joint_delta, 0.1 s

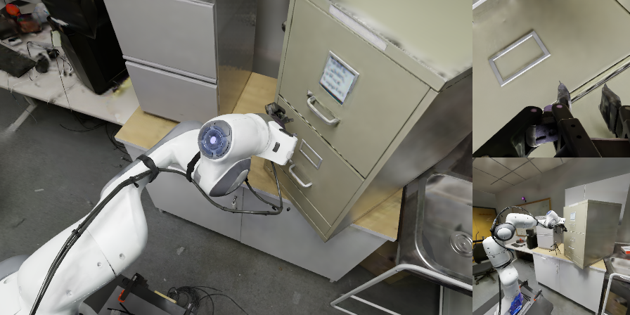R joints -11 -8 -9 -108 2 152 35, 651 -248 464, 75 -24 -61, 61 60 51, 37. Camera 114 -339 1104, 50 23 -83, 44 -90 1

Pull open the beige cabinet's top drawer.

R538447447457687526420507
